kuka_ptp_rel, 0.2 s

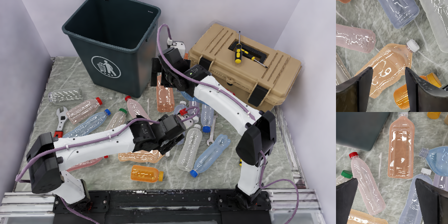R joints 41 107 104 -40 21 30, 407 -10 238, 75 19 -63, 10 -98 -17, 87. L joints -67 89 73 -44 -23 -7, 196 7 158, 54 -27 -80, -72 -64 -27, 50. Camera -175 14 957, 52 -3 -85, -2 -100 3

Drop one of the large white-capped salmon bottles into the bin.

R: PTP_REL {A1 0.32, A2 2.98, A3 -0.37, A4 -0.59, A5 0.75, A6 0.29}
R: GRIP(88.4)
L: PTP_REL {A1 -1.65, A2 1.02, A3 1.28, A4 -1.11, A5 1.84, A6 5.79}
L: GRIP(50.2)
